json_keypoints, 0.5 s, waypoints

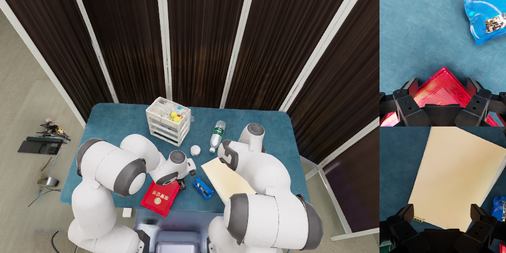R 381 -312 162, 0 1 -100, -82 57 0, 85. L 325 0 15, 1 0 -100, -91 -42 -1, 75. Camera -92 -38 1229, 54 -1 -84, 1 -100 2
{"right": {"points": [381.6, -313.0, 282.0, 424.4, -342.2, 161.8, 338.6, -281.9, 162.3]}, "left": {"points": [323.7, 0.2, 134.9, 282.1, -20.1, 14.4, 368.1, 20.2, 15.4]}}

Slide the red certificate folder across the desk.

{"right": {"points": [381.5, -312.8, 281.9, 423.2, -341.0, 161.7, 339.8, -282.8, 162.1]}, "left": {"points": [277.9, 48.2, 134.6, 234.5, 28.3, 14.7, 320.9, 67.9, 14.5]}}
